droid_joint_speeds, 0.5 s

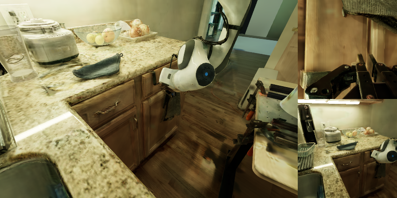R joints 5 37 16 -128 -115 126 52, 569 85 -130, 67 -47 -58, -61 11 -79, 13. Camera 276 675 261, 44 -68 -59, -84 -54 0

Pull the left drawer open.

[0.21, 0.15, 0.11, 0.23, -0.22, -0.07, 0.15, 0.54]
